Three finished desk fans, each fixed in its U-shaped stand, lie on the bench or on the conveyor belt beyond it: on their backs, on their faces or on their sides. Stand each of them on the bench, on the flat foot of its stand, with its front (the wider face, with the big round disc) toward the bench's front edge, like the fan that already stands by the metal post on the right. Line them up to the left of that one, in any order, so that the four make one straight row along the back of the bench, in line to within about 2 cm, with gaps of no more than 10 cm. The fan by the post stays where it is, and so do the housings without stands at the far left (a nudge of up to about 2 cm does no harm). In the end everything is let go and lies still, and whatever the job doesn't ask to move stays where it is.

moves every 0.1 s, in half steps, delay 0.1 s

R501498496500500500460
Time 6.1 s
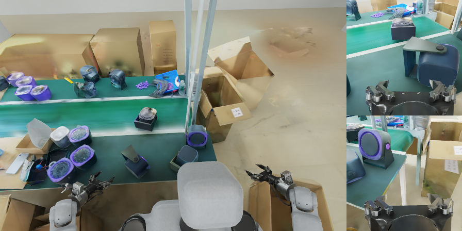C549 R619741355464559572590502543082e624709215 L401739344527557578594501467089e410706201

R502494492500498500460
R487494494499482496460e523442507
R471496498498468491473e543424523
R439510509496450486484
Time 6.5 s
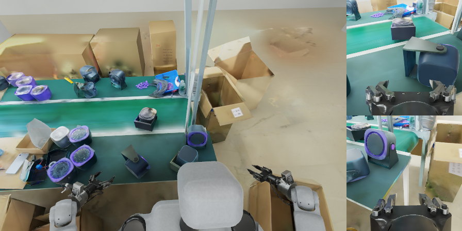C549 R615739355457560567584500555037e628704219 L401739344527557578594501467089e410706201

R415516521497438482494
R397514526499434481500
R391512525501436482500
R383510522504438480500
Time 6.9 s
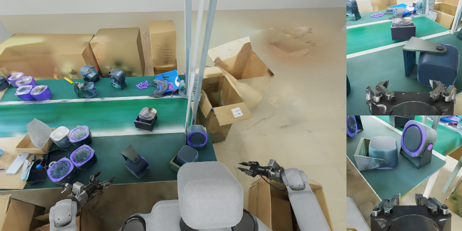C549 R592743360439569539544489589030e644695242 L401739344527557578594501467089e410706201

R382508520506438481500
R377506514507438481500
R380504513508440479500
R383502510507438477500
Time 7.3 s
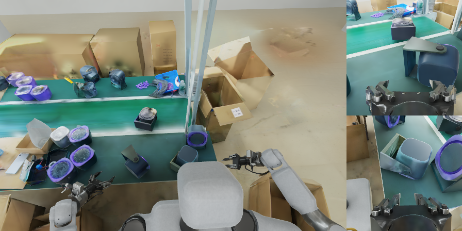C549 R570744364437576517506482598030e650691267 L401739344527557578594501467089e410706201

R385500508509438477500
R405498510508446479500
R421498506506452481500
R425498507504450480500
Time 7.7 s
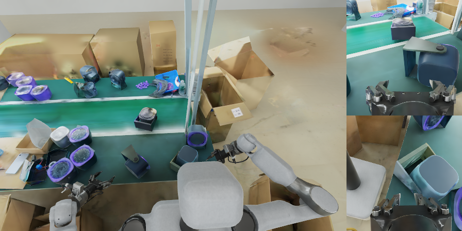C549 R549744365447585497463480591030e647685300 L401739344527557578594501467089e410706201

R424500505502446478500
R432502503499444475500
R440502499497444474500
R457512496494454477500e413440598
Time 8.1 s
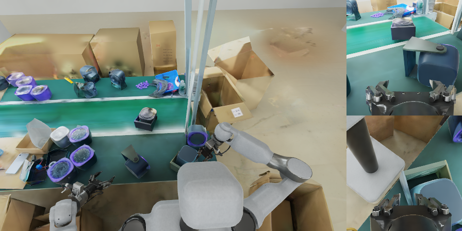C549 R535745364469592478426491567030e634678326 L401739344527557578594501467089e410706201

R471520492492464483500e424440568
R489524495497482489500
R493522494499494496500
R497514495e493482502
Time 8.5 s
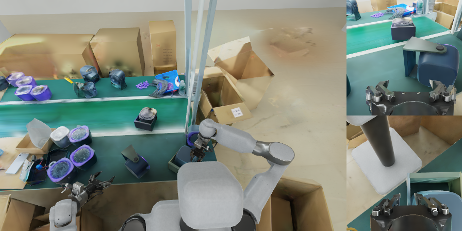C549 R530750362480594471416499554030e623670338 L401739344527557578594501467089e410706201

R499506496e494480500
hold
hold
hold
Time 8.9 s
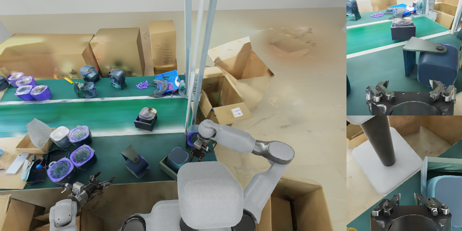C549 R531750362481594471416500554030e622669338 L401739344527557578594501467089e410706201

hold
R496498499502502501500
R494496500
R490494499507504498500e492462491
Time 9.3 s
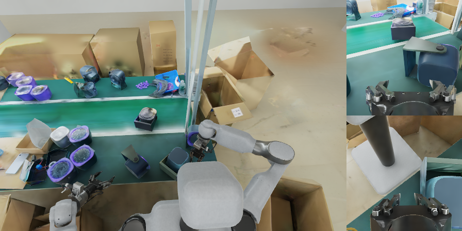C549 R530750362480594471416499555030e622667338 L401739344527557578594501467089e410706201

R484494497511508497500e491450489
R456488487513510499500
R426488481512514501500
R421494477498508501500
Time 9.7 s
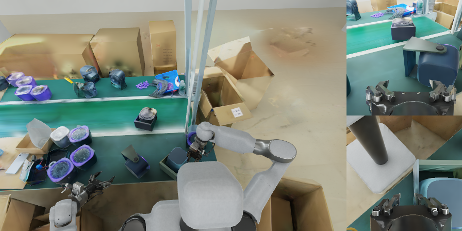C549 R521748361478596481422494562030e618661339 L401739344527557578594501467089e410706201

R429500478481502501500e436482540
R459512492484502499500e452486528
R485518502494502498500
R496510501
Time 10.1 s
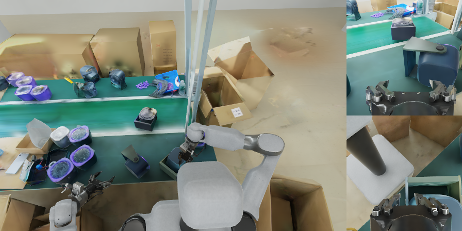C549 R511749357478594473422500563030e610658344 L401739344527557578594501467089e410706201

R499506498
hold
hold
R499510498
R497518495
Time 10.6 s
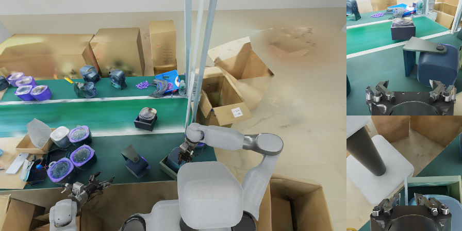C549 R511750357477593472422500563030e609659345 L401739344527557578594501467089e410706201

R496532491499498502500
R494542486
R493552481e488508511
R491554481e483510514
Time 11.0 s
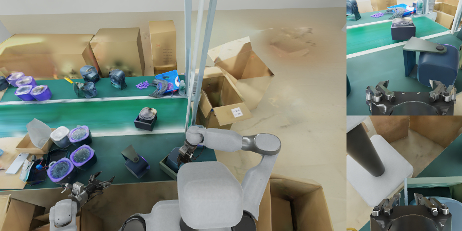C549 R509759355476593473422499563030e608662347 L401739344527557578594501467089e410706201

R491552481
R490548483
R494536486498498499492
R497524489498498499492
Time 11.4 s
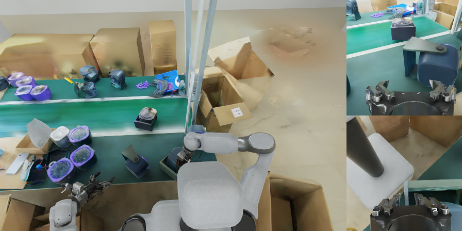C549 R507767352477593472422499562028e606664349 L401739344527557578594501467089e410706201

R497512495500500500472
R500504500500500500476
R500498500500500500487
R500496500500500500494
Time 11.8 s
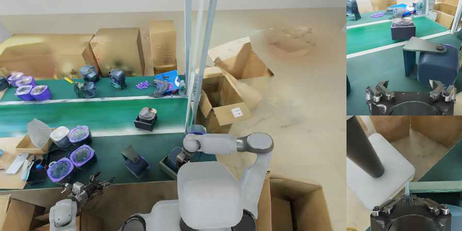C549 R507768352477593472422499562007e605665349 L401739344527557578594501467089e410706201

R500482500500500500494
R500468500500500500494
R496460505
R496460505
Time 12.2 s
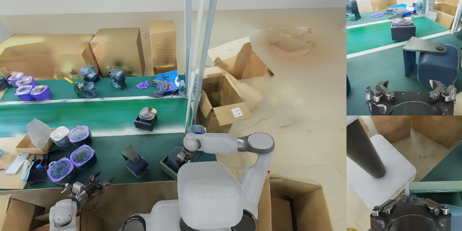C549 R507764351477593471422500562007e606663348 L401739344527557578594501467089e410706201

R497476503
R497488503
R497494503
R497494503
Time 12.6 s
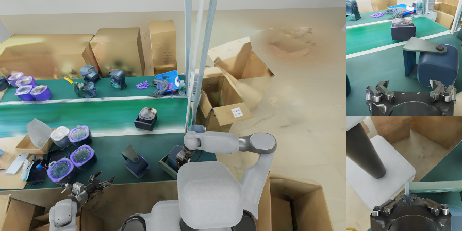C549 R507762351477593471422500562007e606662348 L401739344527557578594501467089e410706201

R497494503
R497496503
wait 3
R501486502504500501494
R501474502506498502494
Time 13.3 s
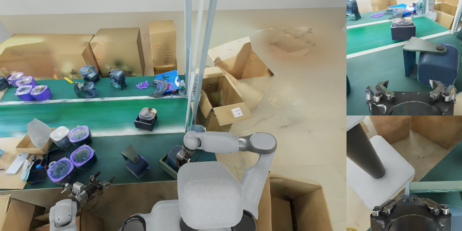C549 R507760352477593472422499562007e608661346 L401739344527557578594501467089e410706201

R505472512523490509494
R509480519537482517494
R516488525550472521494
R518500530556466522494
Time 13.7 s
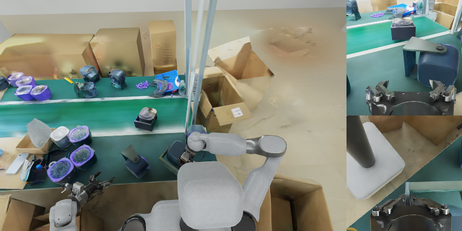C549 R509756358469595494417476549007e616660339 L401739344527557578594501467089e410706201

R520508531557462520494
R522512531555462518494
R520512531551460517494
R520514533547460516494
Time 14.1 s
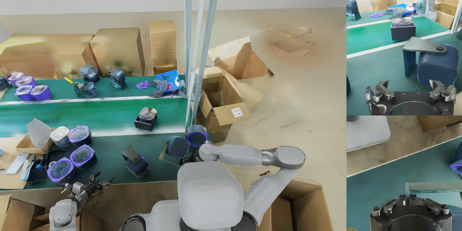C549 R513756368453585523414450507007e631665327 L401739344527557578594501467089e410706201

R520516533546462515494
R522516533544464515494
R522516533542464514494
R523516536542464512494
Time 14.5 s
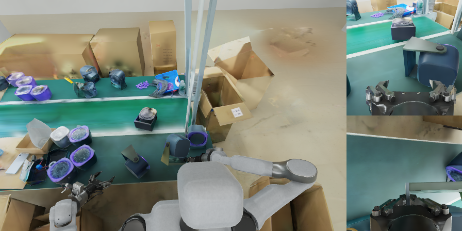C549 R516757376435568534424446464007e641674315 L401739344527557578594501467089e410706201

R528518539543464510494
R531520538545462511494
R534522541549458510494
R536526540550456508494
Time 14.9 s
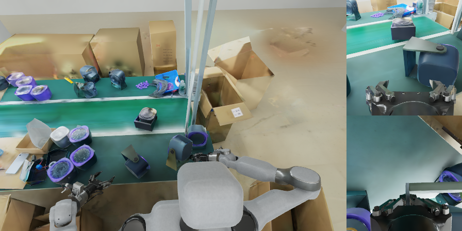C549 R521759384420549533446461426007e644680311 L401739344527557578594501467089e410706201

R537532538548458506494
R536536533546462505494
R531544523541468501494
R528552518535472500494
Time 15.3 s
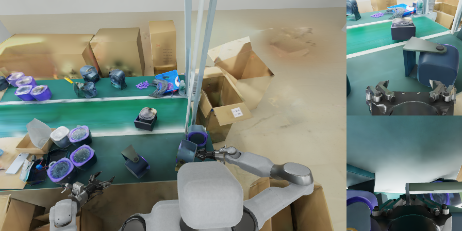C549 R527765390409534522475494403007e641684318 L401739344527557578594501467089e410706201

R517556507519482499494
R509562505505494497494
R501544496e495530511
R499530496e500526500
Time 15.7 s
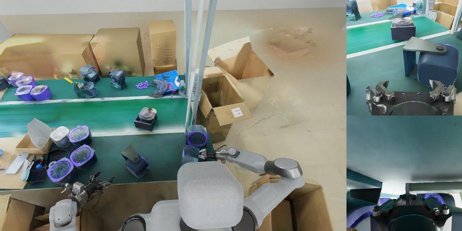C549 R529774391408534518480500402007e638687323 L401739344527557578594501467089e410706201

R499510498
R497504497
R497500495499500502524
R499500496499500502524
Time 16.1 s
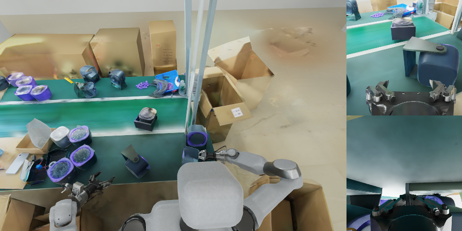C549 R529775392408534519480500402010e638689323 L401739344527557578594501467089e410706201

R500504494500500500519
R500506492498498499505
R498506491
R500506494
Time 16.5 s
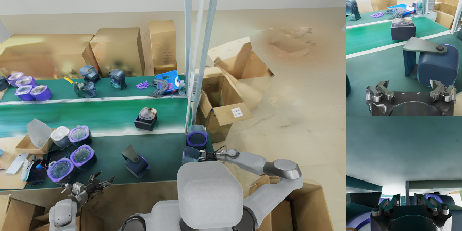C549 R530775392408533519480500402029e638689323 L401739344527557578594501467089e410706201

R499506496
R499506496
R499506496
R501504496
R501504498
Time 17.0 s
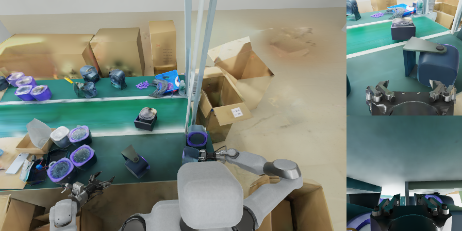C549 R529775391408534518480500402029e638690323 L401739344527557578594501467089e410706201

hold
hold
hold
hold
R511496497 L499496496500500500460
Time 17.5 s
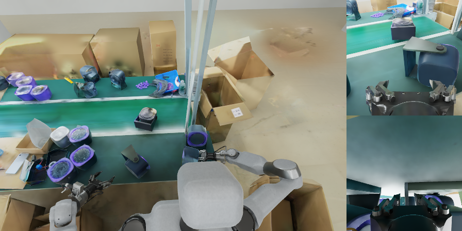C549 R529775391408534518481500402029e639689322 L401739344527557578594501467089e410705201

R522492496 L500492492498502499460
R550480494 L527486501489516501460e464434517
R568470488 L550480514481528501472e431408545
R589462488489504503500 L583482536482546503483
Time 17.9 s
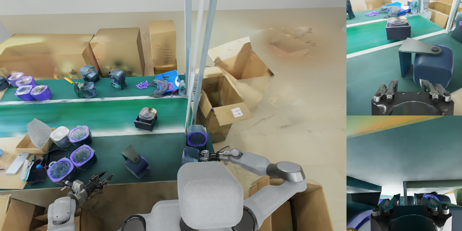C549 R539772389408534518481499402029e642688316 L407736345535562570590498457037e403698207

R596454484474506505500 L602480557489556503493
R582448490455508510500 L612482568496558505500e400460636
R560446494440508514500 L611486571502558507500e417470645
R542454500438504513500 L614498568502556507500
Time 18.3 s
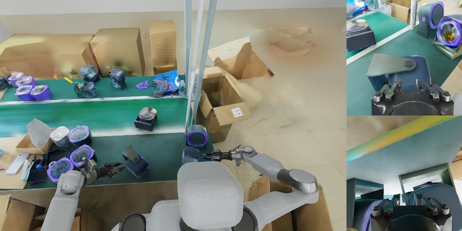C549 R555761384405531508479459411029e646686309 L433732359560566545561499421031e384689236

R534462506440504512500 L614502573505554506500
R521478506452504509500 L615510571505550506500
R515488504464504508500 L613520570503546505500
R508496500478502504500 L614530568499544502500
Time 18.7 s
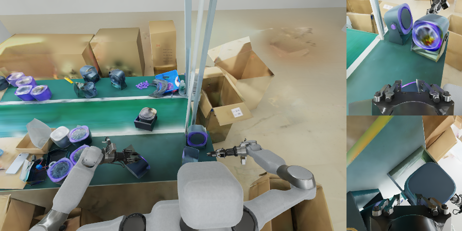C549 R559756385403525501481432429029e644685311 L454734371569568527533504406031e376689265

R506502502489502501500 L610542567496540499500
L607552562493534496500
L606560560492532493500
L604568557493530490500e556506645
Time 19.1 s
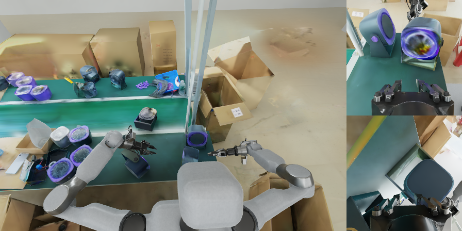C549 R559756385403525501481429432029e644685313 L477743384575566505506501400031e381691299

L602572557493526488500e569510636
L596578551496522486500
L595576544497522480500
L580574527497516482500
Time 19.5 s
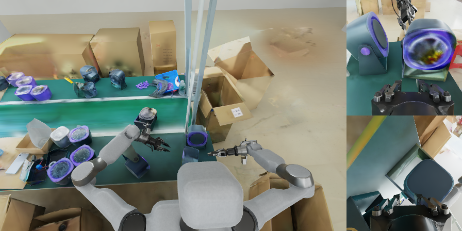C549 R559756385403525501481429432029e644685313 L498756393582556488486499401031e394695323

L567562519498510485500e558520560
L545540509500506492500e537494538
L524530503
L510508503
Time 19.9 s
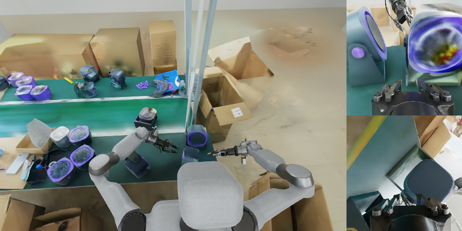C549 R559756385403525501481429432029e644685313 L509765396585551483481500402031e403700333

hold
hold
hold
L507504498
L513508498
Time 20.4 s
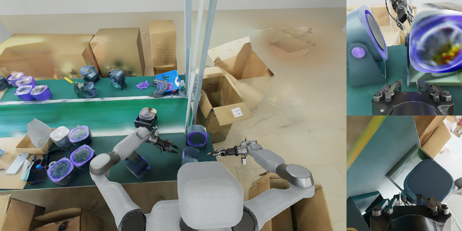C549 R559756385403525501481429432029e644685313 L510766396585551484481500402031e404700334

L529518494499502498500
L541526489e523490521
L547530489e526486524
L543532487
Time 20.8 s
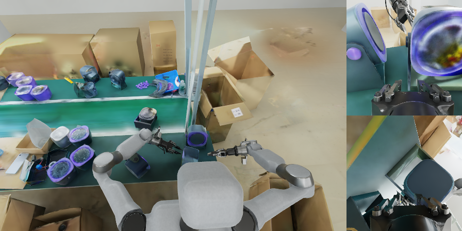C549 R559756385403525501481429432029e644685313 L518771395585549484481500402031e408700337

L545526488
L544528486
L532522489498500499491e522488517
L522516490498500499491e520480516
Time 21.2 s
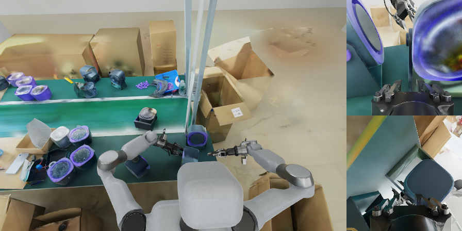C549 R559756385403525501481429432029e644685313 L526774393586548483481500402028e411700340

L506510495501502502472
L502500499501502502476
L502496501500500500488
L502494501500500500494
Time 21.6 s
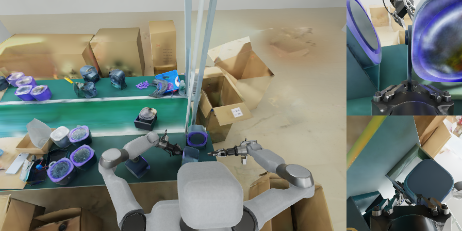C549 R559756385403525501481429432029e644685313 L526776392585550483480500402007e413697341

L502480501500500500494e503472505
L502468501500500500494e501462504
L504458501
L504458499
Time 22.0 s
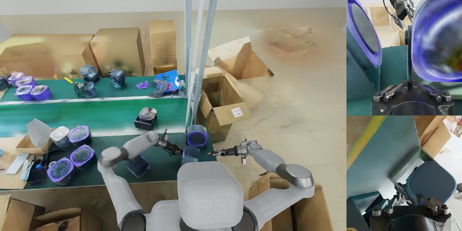C549 R559756385403525501481429432029e644685313 L526771392585550483480500402007e413693341

L502470501
L503482503
L504490501
L504490501
